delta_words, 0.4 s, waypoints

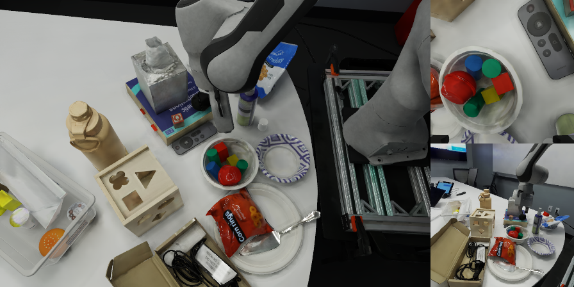R 28 610 387, 22 94 -26, -9 29 95, 74. Camera 777, 1 89 45, 100 -1 0

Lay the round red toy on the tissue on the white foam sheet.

R right 7 down 51 near 96 tipnear 2 ccw 2 tipleft 6 close 1
